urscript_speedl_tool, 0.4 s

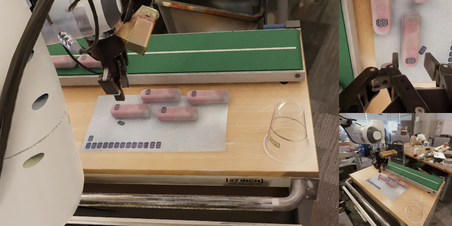R -210 623 681, -1 100 -1, -14 -1 -99, 41. Camera 697, -12 72 68, 99 16 0

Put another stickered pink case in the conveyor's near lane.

speedl(in_tool([0.011, 0.013, 0.022, 0.00, 0.00, 0.00]), a=5)
rq_move(135)
